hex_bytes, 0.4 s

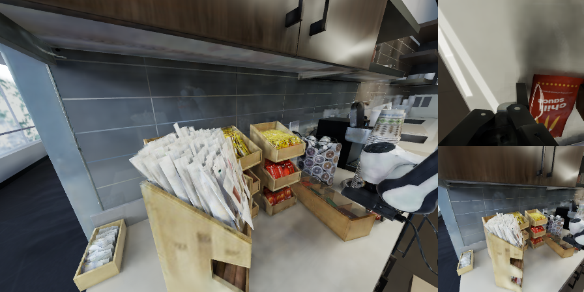R 640 480 455, 37 92 10, -32 2 95, 43. Camera 494, -1 32 95, 100 4 0

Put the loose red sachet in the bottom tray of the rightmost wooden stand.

8047FB7F9806809804823
